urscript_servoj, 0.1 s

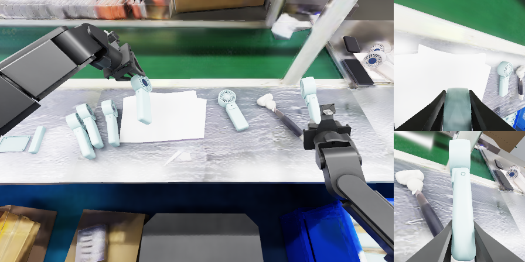R joints 7 37 23 -108 -5 -33 35, 509 -340 101, 88 -25 -40, -8 -91 41, 23. L joints 53 -39 -57 78 97 36 -58, 658 217 142, 26 -44 -86, 15 -86 49, 31. Torso joints 62. Base. Camera 217 26 549, 50 0 -87, 0 -100 0
servoj([0.1260, 0.6504, 0.3958, -1.8779, -0.0956, -0.5692, 0.6189]) # right
rq_move(196) # right
servoj([0.9241, -0.6778, -0.9971, 1.3684, 1.6930, 0.6219, -1.0096]) # left
rq_move(175) # left
set_torso([0.062])
set_base([0.000, 0.000, 0.0000])

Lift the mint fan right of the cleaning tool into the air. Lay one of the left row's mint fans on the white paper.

servoj([0.0573, 0.5821, 0.5068, -1.8456, 0.1220, -0.5767, 0.6943]) # right
rq_move(255) # right
servoj([0.8790, -0.5921, -0.9523, 1.3310, 1.7423, 0.4966, -0.9683]) # left
rq_move(255) # left
